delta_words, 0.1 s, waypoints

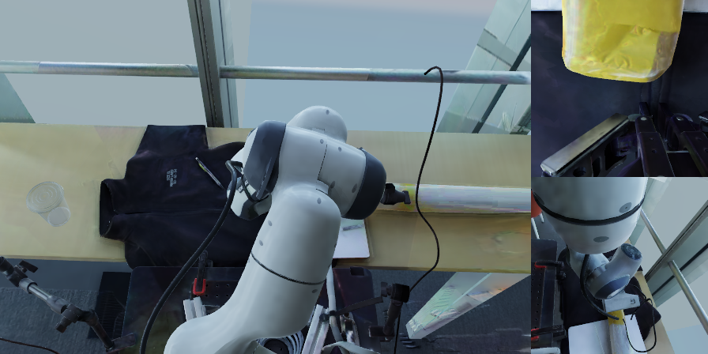R -7 1241 665, -1 100 0, 6 0 -100, 13. Camera 1263, 0 85 52, 100 0 0

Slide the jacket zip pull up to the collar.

R left 13 up 3 near 1 ccw 1 tipright 1 close 12
